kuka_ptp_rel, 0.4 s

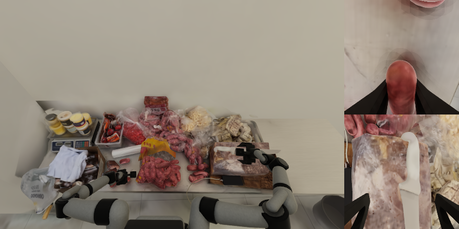R joints -8 118 -15 -93 43 -41 -51, 432 -464 322, 46 41 -78, 88 -8 48, 80. L joints -47 70 -76 -101 6 20 -34, 368 312 29, 15 -12 -98, -98 -15 -13, 30. Camera -69 -68 1206, 69 3 -73, 2 -100 -2

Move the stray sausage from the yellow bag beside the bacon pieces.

R: GRIP(80.3)
L: PTP_REL {A1 -0.04, A2 -0.28, A3 0.45, A4 0.51, A5 0.37, A6 -0.16, A7 -1.02}
L: GRIP(46.3)
